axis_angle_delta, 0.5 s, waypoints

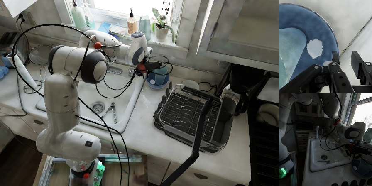R 560 -318 103, 3 -15 -99, -26 95 -15, 24. Camera -277 -283 1014, 61 0 -79, 1 -100 0

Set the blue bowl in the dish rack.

position: 0.8 -0.8 -3.3; rotation: -0.60 -0.50 -0.62 0.9; gripper: 2.4
